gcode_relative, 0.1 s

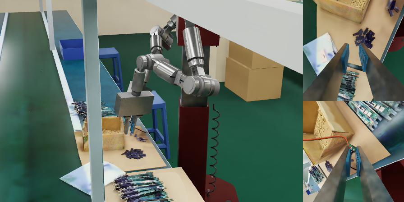R 279 41 63, 31 38 -87, -42 -77 -48, 8. L 263 331 131, 18 -11 -98, -86 -50 -10, 20. Base. Camera 131 1939 845, 2 -94 -34, -100 -3 0

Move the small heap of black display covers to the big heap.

T1 G91 G1 X0.2 Y-4.4 Z0.4 A0.2 B-0.1 C-1.9 S2.4
T2 G91 G1 X-3.5 Y-0.4 Z-3.1 A0.8 B0.5 C-1.6 S19.1
